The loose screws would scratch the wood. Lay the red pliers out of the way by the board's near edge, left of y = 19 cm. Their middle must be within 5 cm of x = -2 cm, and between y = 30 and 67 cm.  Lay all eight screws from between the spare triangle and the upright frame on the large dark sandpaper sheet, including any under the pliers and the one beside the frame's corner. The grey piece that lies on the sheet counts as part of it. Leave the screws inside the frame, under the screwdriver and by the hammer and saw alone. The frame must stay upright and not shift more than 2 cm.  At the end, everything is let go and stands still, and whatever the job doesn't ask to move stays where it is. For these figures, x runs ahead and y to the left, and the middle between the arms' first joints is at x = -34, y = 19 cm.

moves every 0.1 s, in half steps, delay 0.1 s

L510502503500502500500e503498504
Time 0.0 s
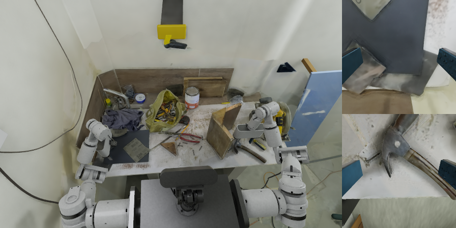C556 R612781384499600497600501505095e644740343 L404782369505600498505498400094e383745325

R496500500 L542504511498512495500e513492514
R496500500 L579506518497524489500e523486524
L617510520496532486500e535478535
L645512518492536485500e545470543
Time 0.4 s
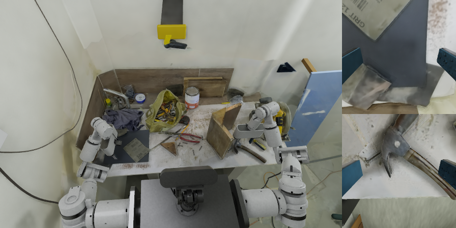C556 R612781384499600497600501505095e644740343 L416784372510599496494496400094e387743328

L666512508490540481500e556462548
L679510497489540478500e565456549
L683508486488538480500e571450550
L681508480488532480500e577442546
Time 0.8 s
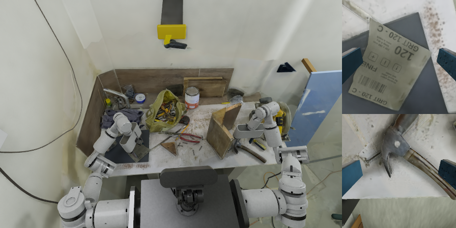C556 R612781384499600497600501505095e644740343 L452787373522596483465492407094e398735337

L673508478490524481500e580440541
L662508483492516485500e586436535
L650510497496508486500e589434528
L633506515502502488500e587434520
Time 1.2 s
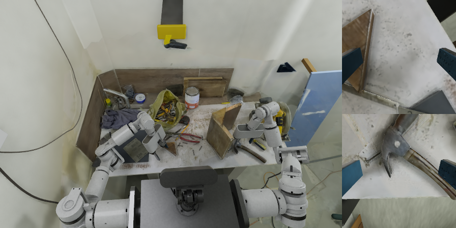C556 R612781384499600497600501505095e644740343 L485789369530591473450491414094e413725345

L618504534508496489500e583436511
L606500553515490490500e578442504
L590492569520488493500e572448498
L574484577523488492500e565454494
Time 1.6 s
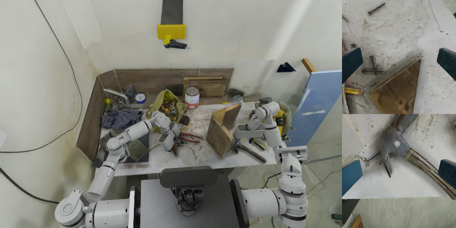C556 R612781384499600497600501505095e644740343 L511790376539589478453499412094e431711348

L563478577523488492500e552460492
L549476570522490494500e543468492
L532478554518492496500e529478493
L517486532511496497500e516488495
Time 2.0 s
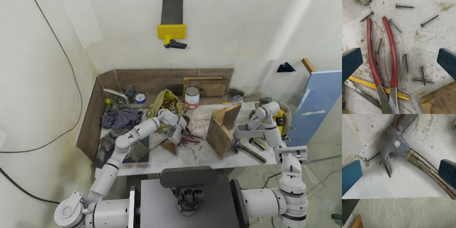C556 R612781384499600497600501505095e644740343 L525786394546589498462518409094e443703346

L507494513e508494498
L504498502
hold
hold
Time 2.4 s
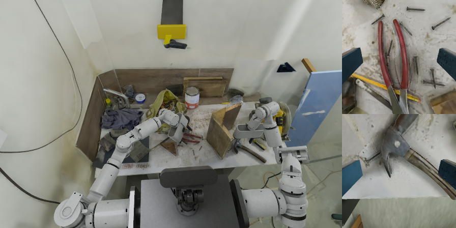C556 R612781384499600497600501505095e644740343 L527785396547588502464521409094e444701346

hold
L491506504505502507460
L482514508510502515460
L482514508510500515460
L484514509509502512460
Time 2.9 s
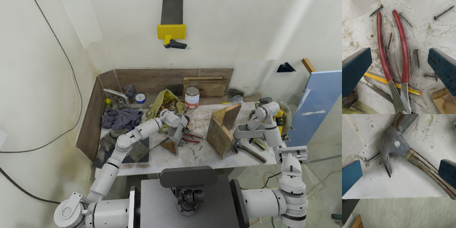C556 R612781384499600497600501505095e644740343 L525786397542590505462523410070e445700346

L485516508508502511468
L485514506508500511481
L487512507506500510493
L493506505504502505500
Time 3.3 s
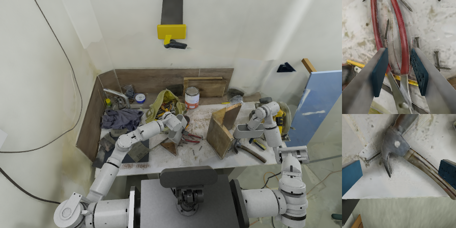C556 R612781384499600497600501505095e644740343 L521790399534594511459525412028e446699346

L495508502504500505500
L490510506505500507500
L491508504505502507500
L492508502503500506500
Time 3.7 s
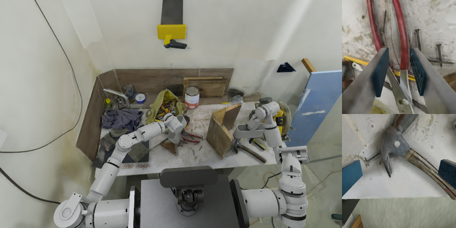C556 R612781384499600497600501505095e644740343 L520792400530594513458525413026e446699346

L494508503504500505500
L496508503504500505500
L495506502
L494504503503500504500
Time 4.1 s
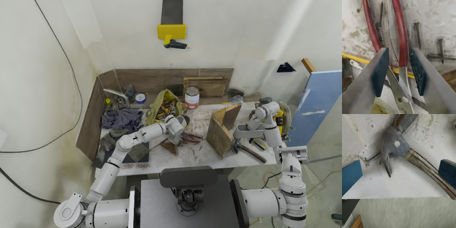C556 R612781384499600497600501505095e644740343 L518793400526595516457526414026e447699345

L496504503
L499504502
L500506500
L500506500
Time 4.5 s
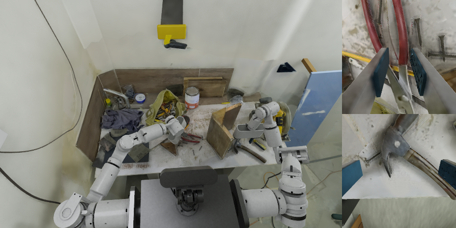C556 R612781384499600497600501505095e644740343 L517794401525595517456526414026e448699345

L500504500
L500504500
L500504500
L500504500
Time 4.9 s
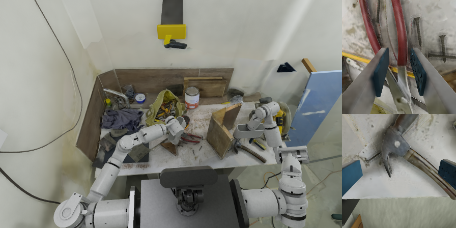C556 R612781384499600497600501505095e644740343 L517795401525595517457526414026e448700345

L500504500
L500506500
L502506501
L502504501
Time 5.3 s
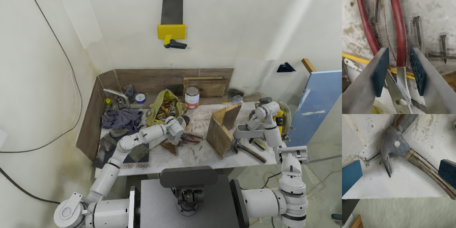C556 R612781384499600497600501505095e644740343 L517796401525595517457526414026e448700345

L500504500
L500504500
hold
hold
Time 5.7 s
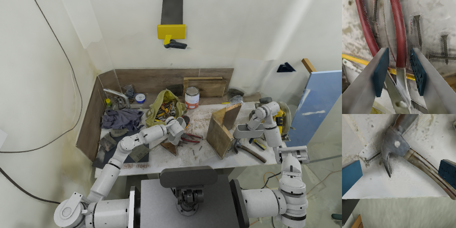C556 R612781384499600497600501505095e644740343 L517797401525595517457526414026e448701344

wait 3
L500502500
L500504500
hold
L500504500
hold
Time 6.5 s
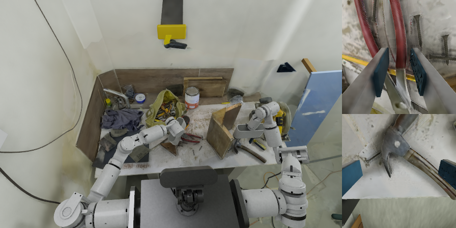C556 R612781384499600497600501505095e644740343 L517798401525595517457526414026e449702344

L500504500
hold
L500502500
L500504500
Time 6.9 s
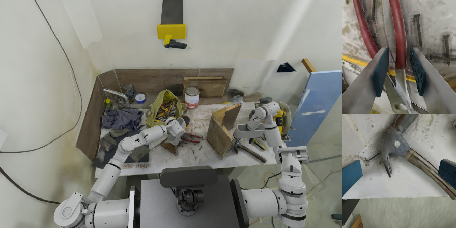C556 R612781384499600497600501505095e644740343 L517798401525595517457526414026e449702344

L500504500
L500504500
hold
L500504500
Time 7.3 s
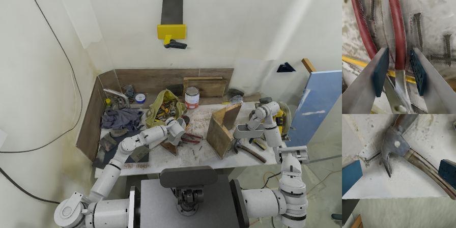C556 R612781384499600497600501505095e644740343 L517799401525595517457526414026e449703344

hold
L500500500
hold
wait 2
L500500500500500500474
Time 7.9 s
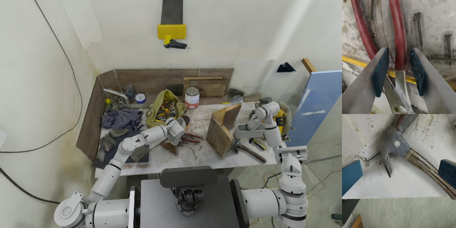C556 R612781384499600497600501505095e644740343 L517799401525595517456527414026e449703344

L500500500500500500474
L500500500500500500486
L500500500500500500487
L500500500500500500487
L500500500500500500487
L500492500503500499490
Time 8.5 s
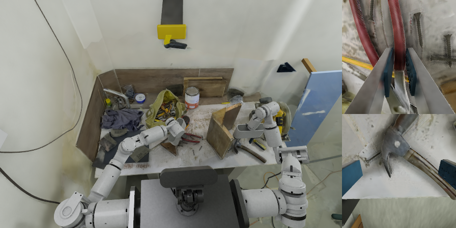C556 R612781384499600497600501505095e644740343 L517799401525595517456526414014e449702344

L500484500508500498490
L499466490510500499490
L500450479510500499490
L501440457507502499490
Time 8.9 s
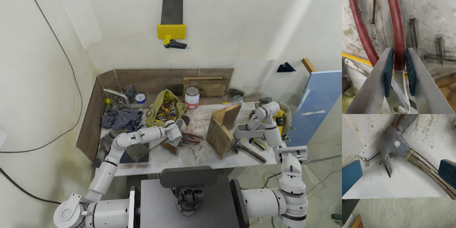C556 R612781384499600497600501505095e644740343 L517795398525594522457531415014e443695347

L500436436
L499434427e469436503
L501436419e473442499
L502464455
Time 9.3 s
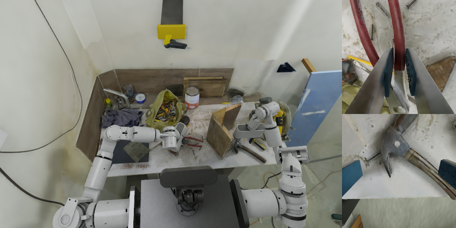C556 R612781384499600497600501505095e644740343 L518782383526594523457533416014e437681348

L499490493
hold
hold
hold
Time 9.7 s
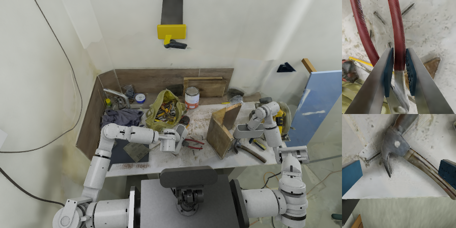C556 R612781384499600497600501505095e644740343 L518779380525594523456533416014e436677348

hold
L498504495497500501490e499506502
L491514479495500504490e494516503
L480526457493502508490e487530507
L471534441490504510490e481546510
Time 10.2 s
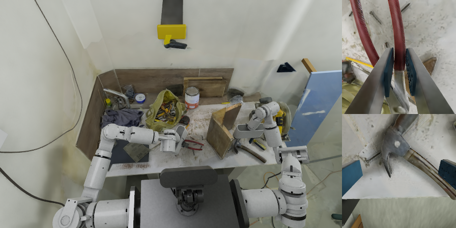C556 R612781384499600497600501505095e644740343 L516780377524595522455530416014e435680349

L462538432487502511490e475560512
L456536426489502512490e470572509
L453530427492502511490e469582506
L449524434493500510490e466590500
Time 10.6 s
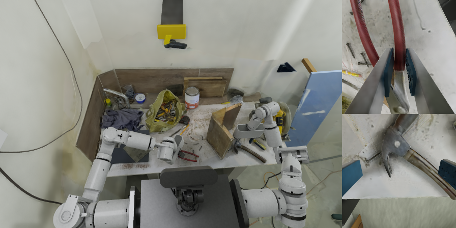C556 R612781384499600497600501505095e644740343 L509787364516598514451521415014e431691350

L445516445495498509490e465596493
L442512455498494508490e466598486
L440506468501490507490e467598477
L436502479503486504490e468598471
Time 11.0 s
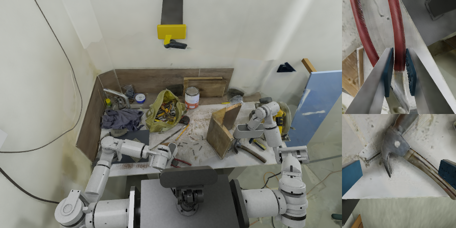C556 R612781384499600497600501505095e644740343 L496790351508599512453514413014e422713348

L432500486504480505490e466592466
L431500490504478505490e473584462
L431500492504478502490e474574461
L435504494503478504490e477562463
